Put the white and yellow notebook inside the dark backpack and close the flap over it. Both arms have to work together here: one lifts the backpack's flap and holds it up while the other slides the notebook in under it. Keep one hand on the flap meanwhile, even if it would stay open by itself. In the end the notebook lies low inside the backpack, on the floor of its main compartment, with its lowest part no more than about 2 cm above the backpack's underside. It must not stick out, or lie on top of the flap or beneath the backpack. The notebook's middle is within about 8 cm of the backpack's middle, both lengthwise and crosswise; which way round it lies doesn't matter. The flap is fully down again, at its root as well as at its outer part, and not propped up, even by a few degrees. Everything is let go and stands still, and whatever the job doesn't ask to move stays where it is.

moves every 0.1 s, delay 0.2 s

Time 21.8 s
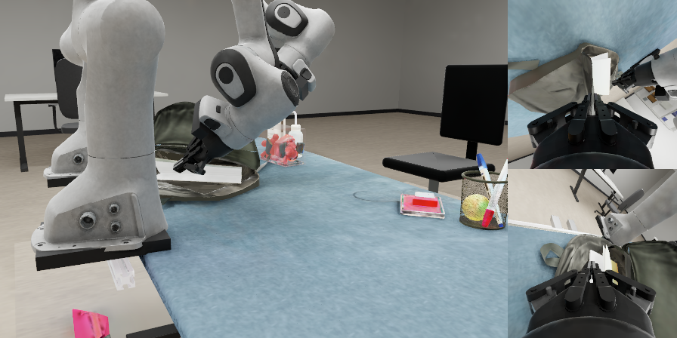C513 R458559503426555540500441581002e468412456 L495535540435572476488459410006e439420575

R501507523503507491499
R504512521504507491499
R505515521505507492499
R506514523505508492499
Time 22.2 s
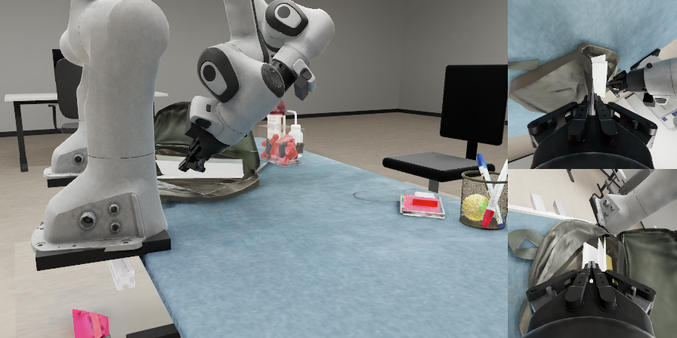C513 R460561515439562549500438579002e464412459 L495535540435572476488459410006e439420575

R508511524505508492499
R507506522504506493499
R504505520504504495499
R504503515503502498499
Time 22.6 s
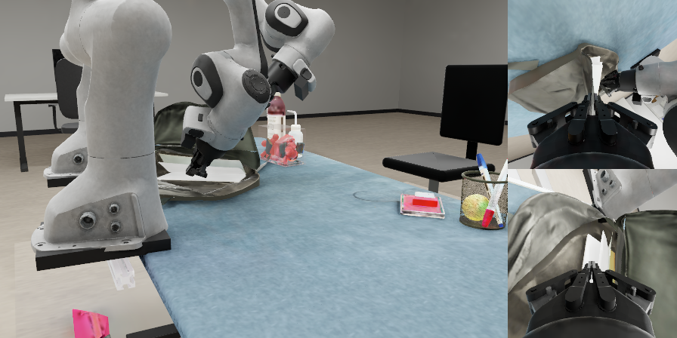C513 R462566524451564559501433574002e467414464 L495535540436573476488459410006e439420575

R503502511501502499499
R502501506
R501500504
R500500502
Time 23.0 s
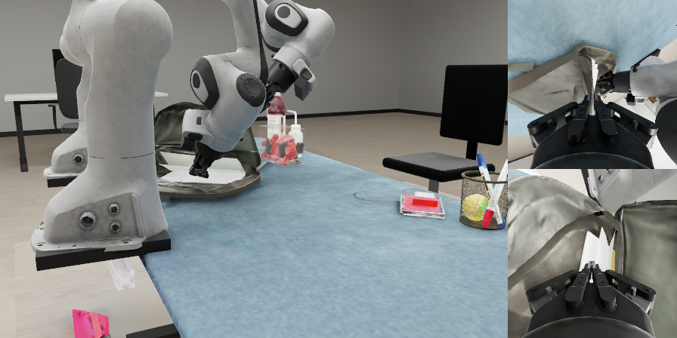C513 R463567529455564563502431572002e469415466 L495535540436573476487459410006e439420575

hold
hold
hold
hold
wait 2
